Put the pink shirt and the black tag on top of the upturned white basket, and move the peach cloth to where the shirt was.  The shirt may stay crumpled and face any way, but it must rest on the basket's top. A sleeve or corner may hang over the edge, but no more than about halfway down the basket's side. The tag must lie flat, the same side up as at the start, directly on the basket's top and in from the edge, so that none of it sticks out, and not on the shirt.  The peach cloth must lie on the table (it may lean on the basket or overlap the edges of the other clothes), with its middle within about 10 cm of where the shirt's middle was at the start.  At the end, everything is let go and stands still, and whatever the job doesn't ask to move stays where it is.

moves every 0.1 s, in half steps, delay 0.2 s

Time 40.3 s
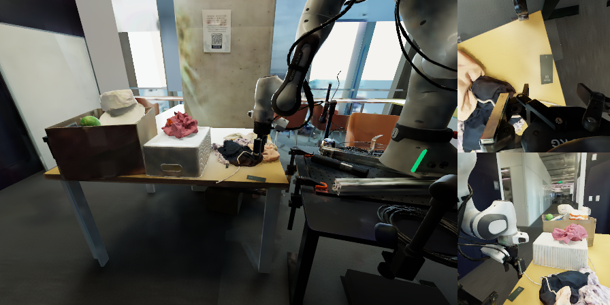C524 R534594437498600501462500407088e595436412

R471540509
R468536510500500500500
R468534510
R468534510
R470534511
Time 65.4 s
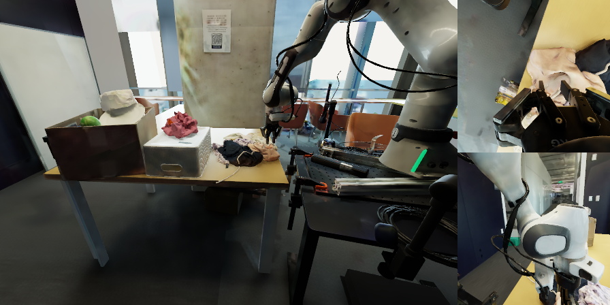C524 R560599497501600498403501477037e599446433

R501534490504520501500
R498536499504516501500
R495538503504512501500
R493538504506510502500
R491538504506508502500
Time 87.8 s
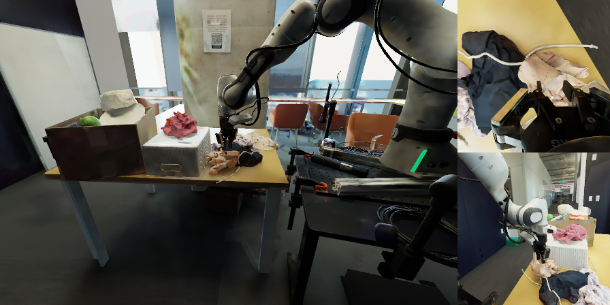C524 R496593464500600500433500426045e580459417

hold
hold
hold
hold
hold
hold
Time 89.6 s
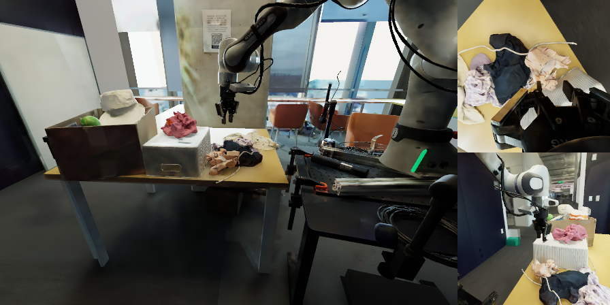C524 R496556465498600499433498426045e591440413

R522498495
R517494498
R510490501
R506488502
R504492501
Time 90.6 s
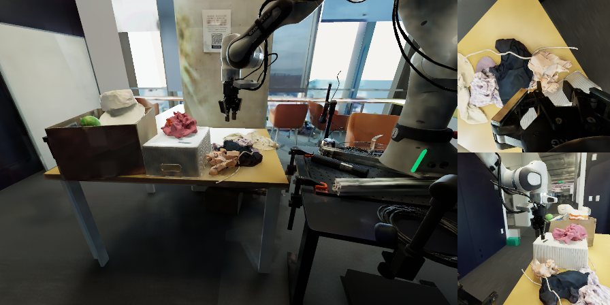C524 R500555464500600500433500425045e593437411

R496502501
R496502501
R496502501
R496502501
R497502503
R497502503
R497502503
R498502501
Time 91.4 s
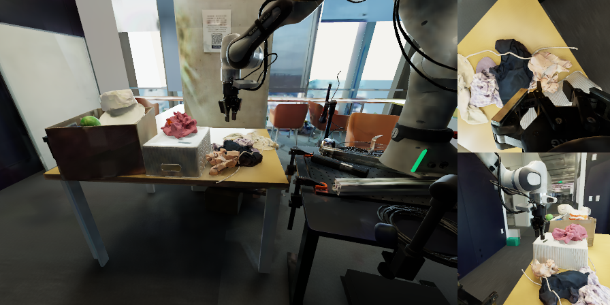C524 R500555464501600500433500426045e593437411

R496502501
R496502501
R496502501
R496502501
R496500501
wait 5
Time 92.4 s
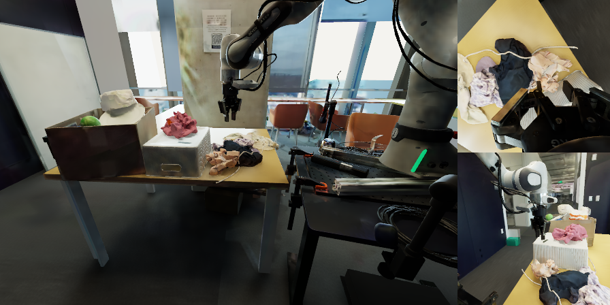C524 R499555465500600500433500426045e593437411

hold
hold
hold
hold
hold
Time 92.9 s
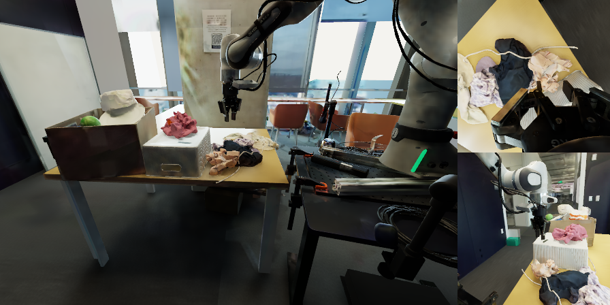C524 R499555465500600500433500426045e593437411

done
